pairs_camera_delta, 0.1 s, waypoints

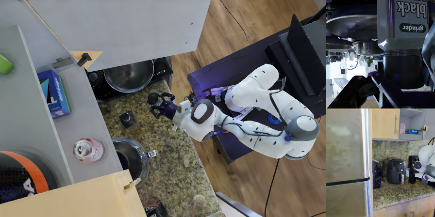R -53 -51 1347, -73 -50 47, -62 77 -13, 54. Camera 1469, 0 -18 -98

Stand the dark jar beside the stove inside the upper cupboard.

position x=-10 y=+5 z=-83 rotation rx=-0.3 ry=-0.2 rz=-0.2 grip=-40
